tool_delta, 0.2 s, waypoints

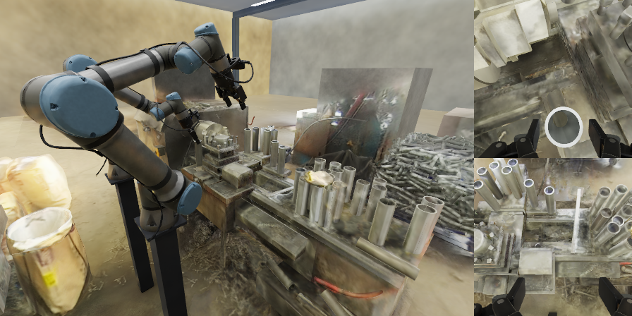R 0 144 946, 37 87 33, 65 1 -76, 88. L -252 417 1340, 39 91 15, 36 0 -93, 63. Camera 1496, 0 37 93, 100 0 0

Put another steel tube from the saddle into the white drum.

L499500504500500500500
